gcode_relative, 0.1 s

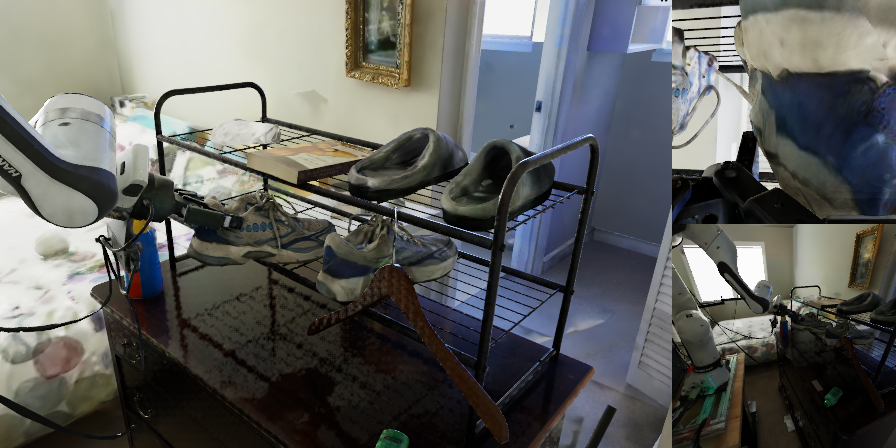R 552 100 245, 90 -18 -41, 19 98 -2, 81. Camera 112 -642 576, 63 68 -38, 73 -68 0

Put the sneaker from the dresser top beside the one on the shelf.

G91 G1 X0.0 Y0.0 Z0.0 A0.0 B0.0 C0.0 S40.2
